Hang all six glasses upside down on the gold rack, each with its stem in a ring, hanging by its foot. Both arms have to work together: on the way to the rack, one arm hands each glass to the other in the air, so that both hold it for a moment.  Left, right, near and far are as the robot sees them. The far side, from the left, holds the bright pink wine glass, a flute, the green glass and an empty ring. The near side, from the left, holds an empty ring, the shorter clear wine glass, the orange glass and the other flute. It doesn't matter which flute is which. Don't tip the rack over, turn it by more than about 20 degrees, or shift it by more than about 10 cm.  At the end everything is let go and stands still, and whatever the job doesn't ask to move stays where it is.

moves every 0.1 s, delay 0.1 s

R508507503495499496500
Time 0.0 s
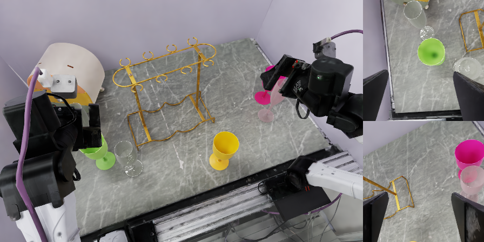C559 R571625366486530594595532504092 L432618319473558577596523516091

R517514505490497492500
R524519507486495488500
R525519506484492487500
R520516503484488487500
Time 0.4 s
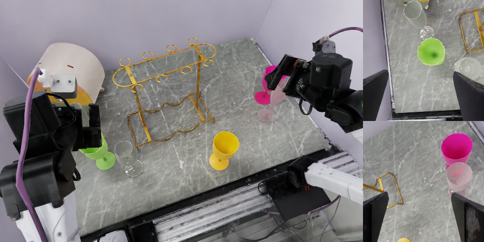C559 R579632369492543590597524497092 L432618319473558577596523516091

R518515502484486487500
R509509499489487490500
R508507499490487491500
R507506499492488492500
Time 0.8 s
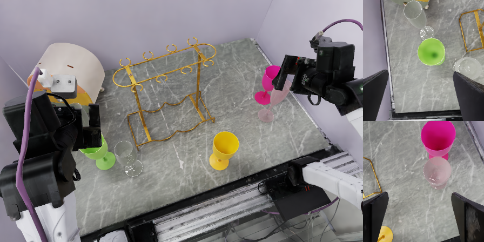C559 R586640371493560580599512500092 L432618319473558577596523516091

R511501501493490492500
R509499502496493494500
R506498501497493495500
R505497501498494496500
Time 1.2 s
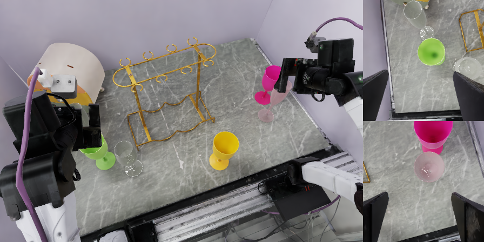C559 R589643371492567574600507504092 L432618319473558577596523516091

R507496502498495496500
R506496503498495496500
R506496503498495496500
R506496503499495496500
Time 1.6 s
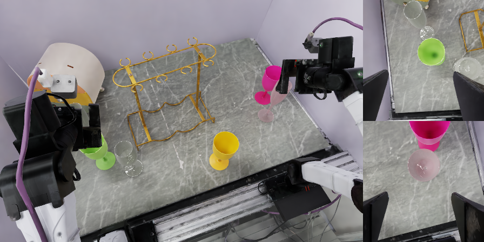C559 R592645372493572570600503506092 L432618319473558577596523516091

R505494503499496497500
R503493502501497498500
R500491502502497499500
R500490502503497499500
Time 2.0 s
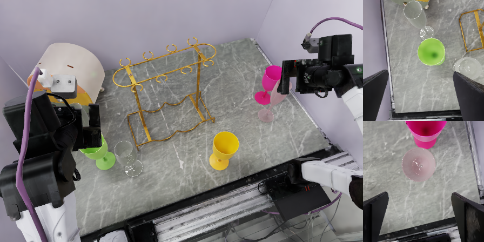C559 R593646372494574567600501508092 L432618319473558577596523516091

R499490502503498500500
R499490502503498500500
R499491502
R500493501
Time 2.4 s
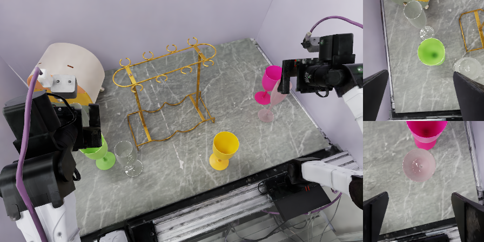C559 R593644372493573568600500510092 L432618319473558577596523516091

R500496500
hold
hold
hold
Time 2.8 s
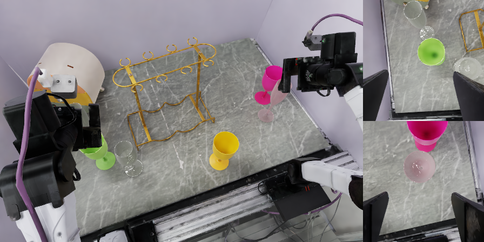C559 R593644372493572569599500510092 L432618319473558577596523516091

R499510504
R497520508
R497532514
R497540518
R498537521500501500500
R497530522
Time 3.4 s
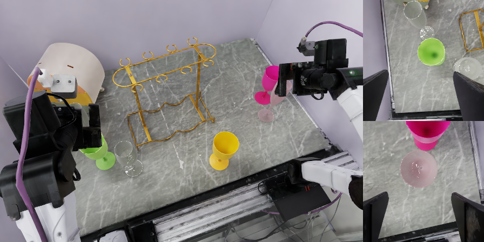C559 R593653375493574567599500510092 L432618319473558577596523516091

R497525521
R498522517
R498519514
R498517512
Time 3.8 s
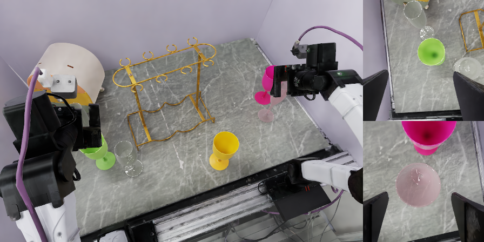C559 R592658379493573567599500510092 L432618319473558577596523516091

R498517510
R499517508
R499518507
R499518507
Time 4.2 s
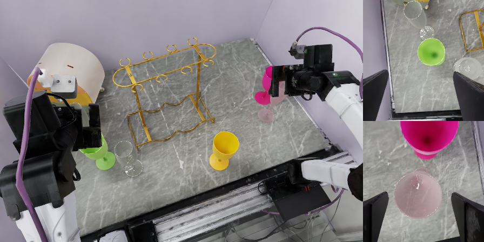C559 R592660381493573568599500510092 L432618319473558577596523516091

R499516506
R499514504
R499511503
R499511502
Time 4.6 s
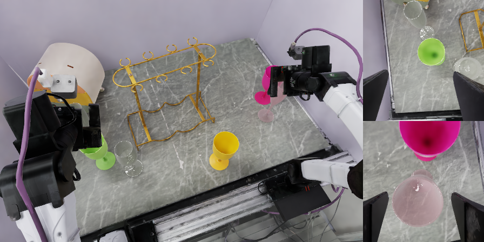C559 R592662382493572569599500510092 L432618319473558577596523516091

R499511501
R499511501
R500510500
R500506501
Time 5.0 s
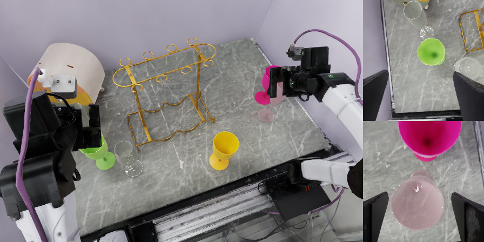C559 R592664382493573568599500510092 L432618319473558577596523516091

R500502501
hold
hold
hold
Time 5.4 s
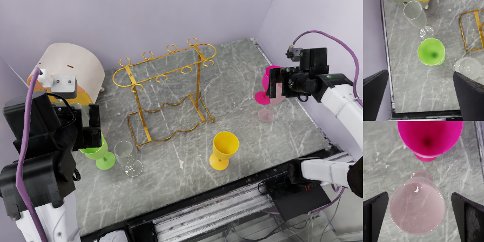C559 R592664383493573568599500510092 L432618319473558577596523516091

hold
hold
R500500499500500500460
R500500499500500500460
R500500499500500500460
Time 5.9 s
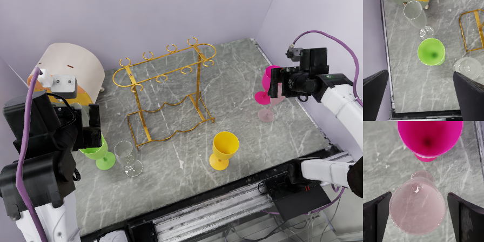C559 R592664383493573568600500510053 L432618319473558577596523516091

R500500499501500500460
R500500499501500500460
R500500499501500500460
R500500499500500500460
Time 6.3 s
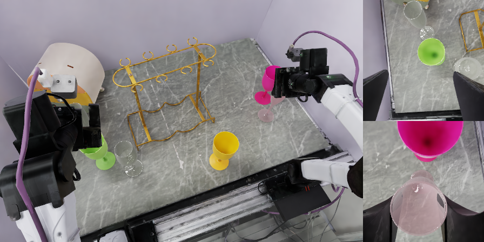C559 R592664383493572569600500510051 L432618319473558577596523516091

R500486498 L503498502502499497500
R500472497 L506497504504498493500
R495464485498500502490 L509495506505497490500
R491457476497500505490 L511494507507497488500
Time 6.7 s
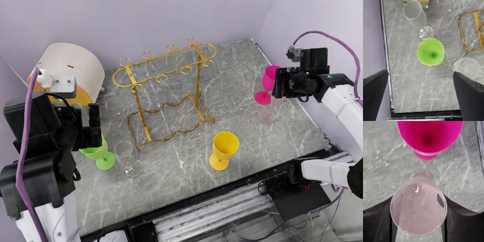C559 R592661381493574567600501510051 L432618319473558577596521518091

R487459466495500507490 L513492509508497487500
R490471470495500506490 L511492508507498490500
R487470470493500508490 L514489511509498487500
R482469470492500511490 L517486513511497484500
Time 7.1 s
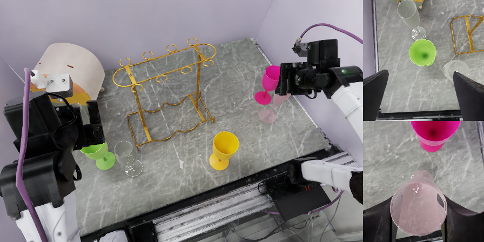C559 R589653374491576565600505508051 L434618320476558578597511522091

R482470474493499511490 L516485514511497485500
R478466475492500515490 L520482517514496482500
R476466475491500517490 L522479519516495480500
R471461477490500521490 L525477521518494477500
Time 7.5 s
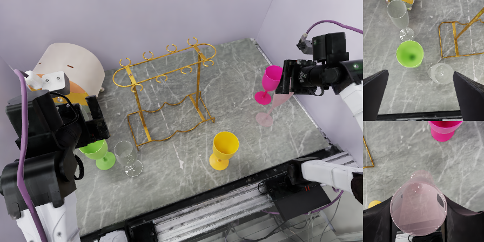C559 R585644368483578560598516506051 L439617322481555581596494527091

R467460480489500523490 L527476522519494475500
R465462482488500525490 L528476522519493473500
R463464483488500526490 L528477521518493473500
R462464483488500527490 L528476521518493472500
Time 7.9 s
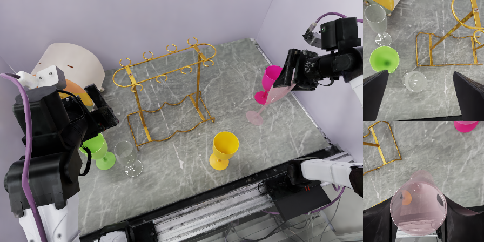C559 R577634366469577555593536502051 L446613327487548587590469530091

R460462484489500528490 L527476521518492473500
R459461485489500529490 L526475521519491473500
R458461486489500529490 L524474521519490473500
R457461486489500530490 L522472521519489472500
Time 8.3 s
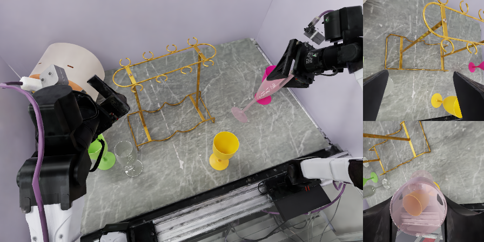C559 R567625364453573550582557495051 L456611332494540591579445529091

R457460487489500530490 L521471521519488472500
R457459488489500530490 L521471521519488472500
R456456491491501531490 L520471521519489472500
R456454493492501531490 L518471521519488472500
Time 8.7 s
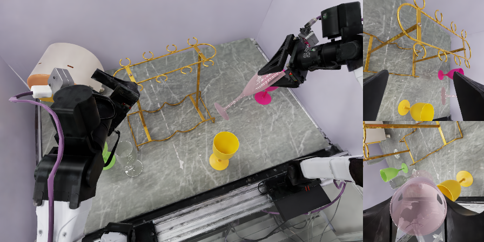C559 R557618361438565544566573484051 L464608338496531595560425527091

R456453494493501531490 L517470521519488472500
R458455493493500531490 L518470520519488471500
R460457492493500531490 L517472521519489472500
R471464493495500524490 L509477517515490478500
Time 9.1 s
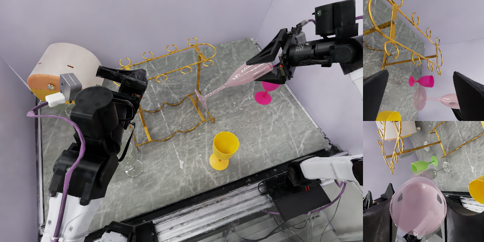C559 R545611361425552541546585475051 L472603342495519598539410519091

R474463493497500522490 L507479516514491480500
R477463494498500520490 L506479514513491481500
R478467493498499519490 L508481512512493482500
R483471493499498516490 L507486510510494486500
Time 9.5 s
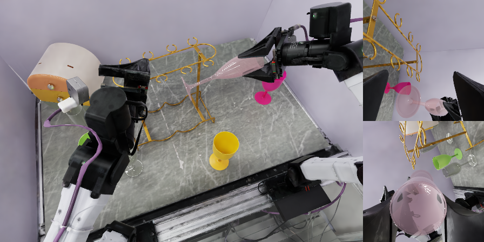C559 R538605360419542541531590469051 L475600346491511599522403512091

R486473494500499514490 L504488509508495487500
R488474494501498513490 L503488507508495489500
R488475493502498512490 L504489507507496489500
R490475493502498511490 L505491507507497490500
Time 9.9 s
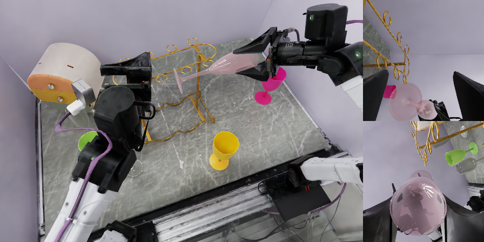C559 R535602360416536540522591465051 L477598348488506599512401508091

R491476493502498511490 L505493507506497491500
R491477494502499510490 L505494506506497492500
R492478494502499510490 L506493505505497492500
R494480495503499508490 L504494504504498494500
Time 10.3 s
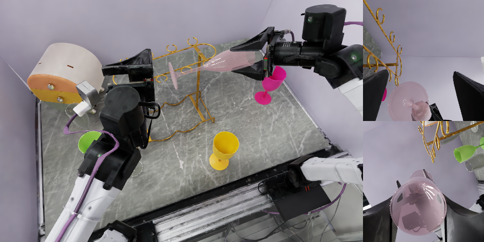C559 R532600359413531539516591463051 L478597350487504599505400504091

R498482496504500506490 L502495503503498495500
R500483497505500505490 L500495502503498497500
R500485496505499504490 L500496501503499498500
R500485496505499504490 L501497501
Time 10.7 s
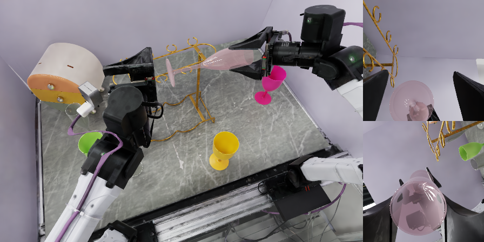C559 R531599359413529539514592462051 L479596350486502599503400503091

R500486496505499503490 L501498501
R500487496504499503490 L501498501
R500490496503499502490 L501498500
R500492497
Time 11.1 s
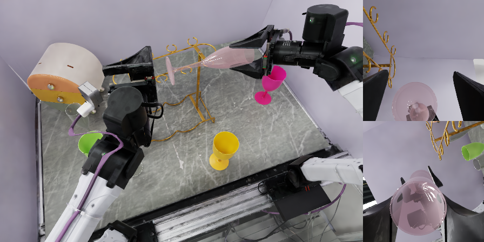C559 R531597359412526540512593465051 L479595350486501599502400501091

R500495498
R500496499
R500496499
R500496499
R500496499
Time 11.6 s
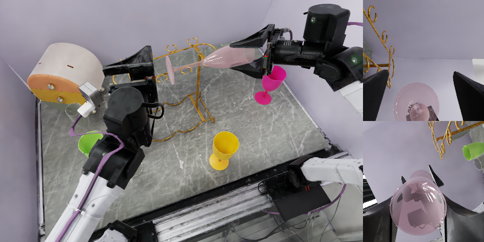C559 R531596358412526540512593466051 L479595350486500599501400501091

hold
hold
hold
R500502500
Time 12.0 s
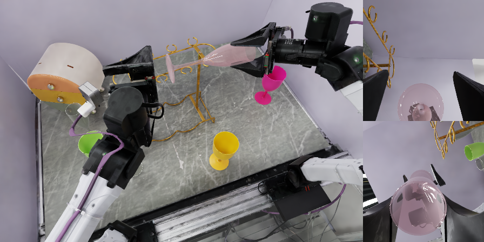C559 R531595358412525540511594467051 L479595350486500599501400501091

R500502500
R500502500
R500502500
R500502500
R500502500
R500502500
R500502500 L505501499499501500500
R500502501 L509501498499503500500
R500502501 L516501496499505500500
R500502501 L518500495499505500500
R500502501 L517500495500505500500
R500502501 L514500495500504500500
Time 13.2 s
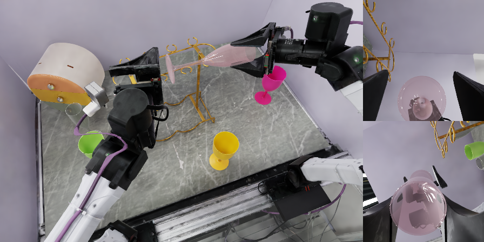C559 R531595358412525540511594467051 L485596349491501600501400501091

R500502501 L509499496500503500500
R500502501 L508499496
R500502501 L508499496500503500500
L509499496
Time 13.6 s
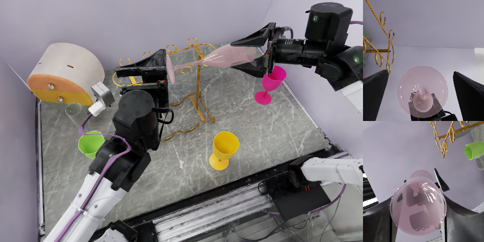C559 R531595358412525540511594466051 L488596348495501600501400501091

L508499496500503500500
L506499497
L503499498
L501499499
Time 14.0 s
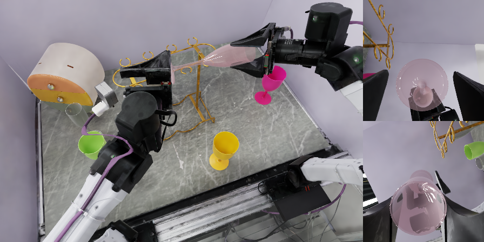C559 R531595358412525540511593466051 L490596347497501600501400501091

L501499499
L501499499
L501499499
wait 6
L500498499
L499498499
L499498499
L499497499
L499497499
L499497499501500500460
L499497499501500500460
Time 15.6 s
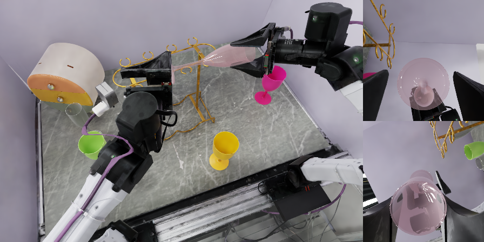C559 R531595358412525540511593466051 L490597347497502600502400502082

L499497499501500499460
L499498499500500500460
L499498499500500500460
L499498499500500500460
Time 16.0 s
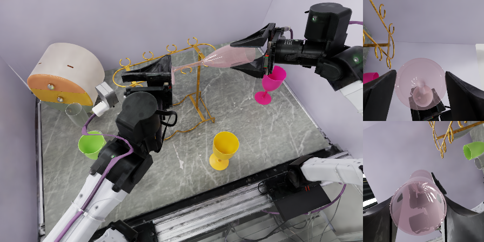C559 R531596358412525540512593466051 L490596347497501600502400501069

hold
L499498499
L499498499
L499498499
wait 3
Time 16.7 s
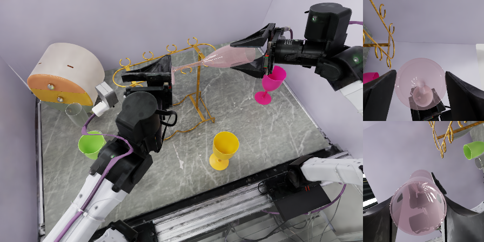C559 R531596358412526539512593466051 L490596347497502600502400502069

hold
R500499501501500500540
R500499501501500500540
R500499501501500500538
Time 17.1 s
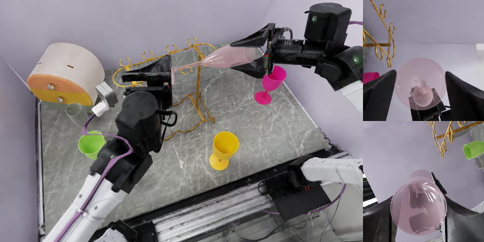C559 R531595358412525539511593465087 L490597347497503600503400503069

R500501500501500499505 L500495501
R500502499 L500493501503500498490
R500502499 L500493501503500498490
R501502500 L501493501503500498490
R510502506501504499500 L500493500503500498490
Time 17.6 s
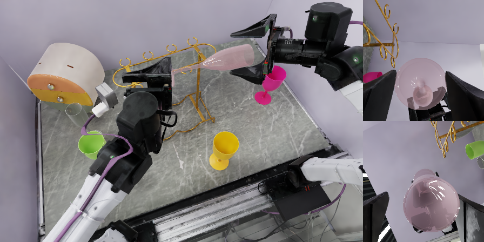C559 R531595358411524540510593466091 L490597347497504600503400504069

R518502511501507499500 L498494499
R530502518500511499500 L493493508502499502490
R538502521500514499500 L489492516501498506490
R534503515500512499500 L489493518500498507490
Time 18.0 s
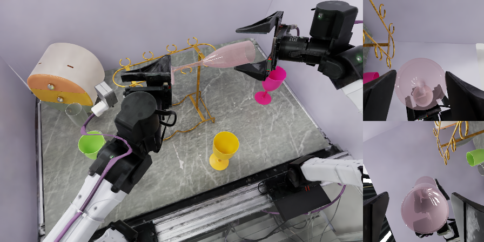C559 R538594365416524549507594466091 L488595348496501600503400501069

R531508510500509497500 L488489527500497511490
R528513509500506494500 L490489533499498514490
R524514508499504494500 L491490532498498514490
R523516508500503491500 L490490535498498516490
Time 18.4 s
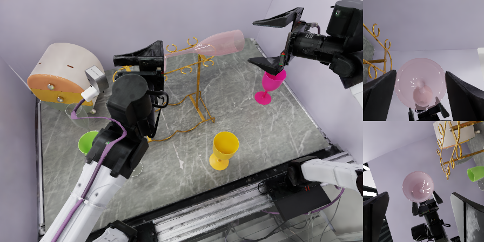C559 R548595370424525560505594467091 L483590356491499600512401500069

R520517506501500490500 L490491535497498517490
R520518507501500489500 L488491537497498518490
R519517507502499488500 L487493540496497519490
R518515505503498487500 L487496541494497521490
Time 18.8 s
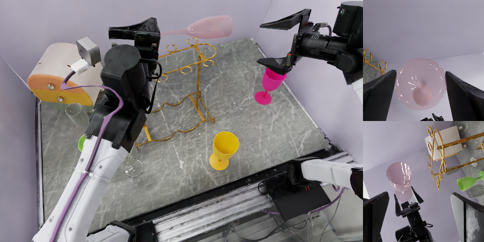C559 R555601375429532563513593467091 L479583367487495599526403499069

R517514504504497486500 L488496542494497521490
R518516504504497485500 L487497543493497522490
R518519504504496483500 L486500543493497523490
R517519503504496484500 L487502540493497522490
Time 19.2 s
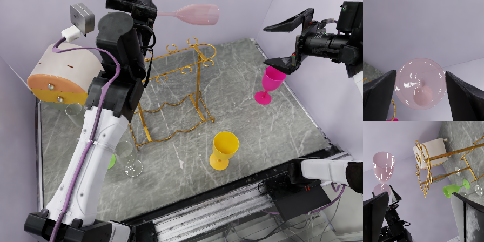C559 R560606378434539564525592470091 L474576380484493598542409500069

R518521504505495482500 L486504541492497523490
R520524506505495480500 L486506543491497525490
R517520505505496482500 L489509536491498521490
R520523507505496479500 L489517534490498523490
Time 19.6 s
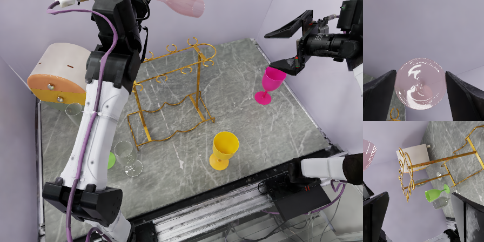C559 R565613380438547563541588475091 L470571392481490598559419503069

R522527508505496477500 L490525533488499526490
R526530511506496473500 L491529531487500529490
R528534512506496471500 L491535530486500530490
R529535512506495470500 L494545524484501530490
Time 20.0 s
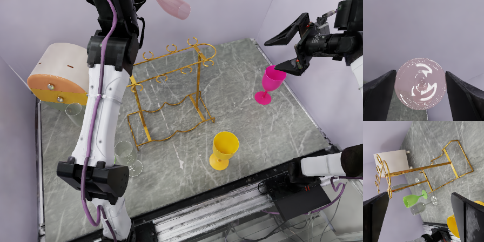C559 R571621384446556563560578481091 L467574400481491598576435508069

R529535511507495470500 L497548519484501530490
R530536512506495469500 L499549514484502530490
R530540512505495469500 L499553511484502530490
R530541514505495469500 L501558509483503530490
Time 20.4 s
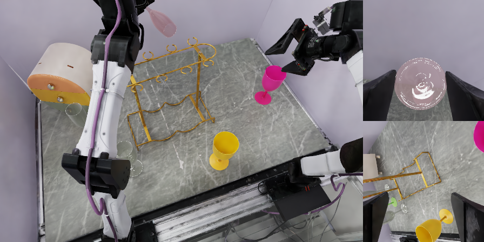C559 R578630387459565564579560490091 L466584404484498599590459514069

R529541515505495469500 L502555505484503530490
R528538516506494469500 L503543497487504529490
R526534516507494470500 L503532492490504527490
R519524513506495477500 L503515489495503520490
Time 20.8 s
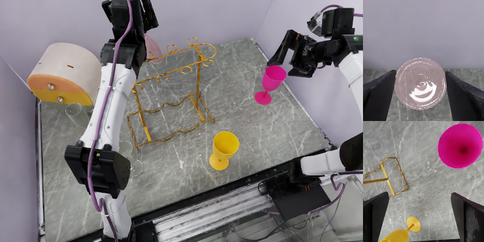C559 R585642390474572565593537496091 L465603407485512598598487517069

R517521512505496479500 L506505485497504516490
R516517512505496481500 L507500484498504512490
R515519511504496482500 L507502484498503511490
R511517508503497486500 L506503487498502508490
